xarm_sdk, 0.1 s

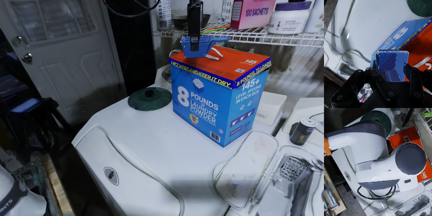R 569 -197 330, 3 -1 -100, 83 56 2, 59. Camera 200 -471 436, 53 63 -56, 73 -68 -8
arm.set_servo_cartesian([569.5, -197.1, 330.2, 178.8, 1.7, 123.9])
arm.set_gripper_position(559)

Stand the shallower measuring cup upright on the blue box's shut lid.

arm.set_servo_cartesian([612.7, -231.2, 328.1, 175.0, 3.1, 123.7])
arm.set_gripper_position(179)
